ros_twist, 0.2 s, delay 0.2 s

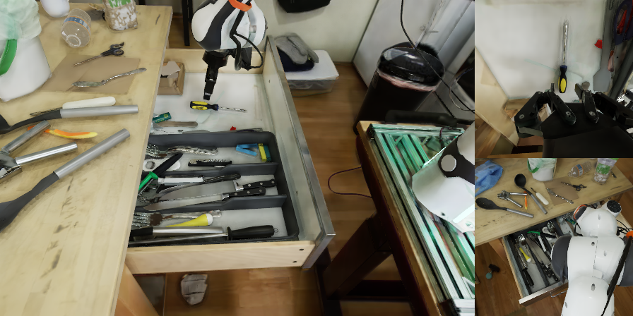R 573 -404 97, 20 -1 -98, 3 100 0, 52. Camera 501 367 666, -4 -65 -76, -100 -1 6

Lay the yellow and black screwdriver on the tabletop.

twist: {linear: {x: 0.054, y: 0.004, z: -0.100}, angular: {x: 0.00, y: -0.01, z: 0.12}}
gripper: {position: 0.052}
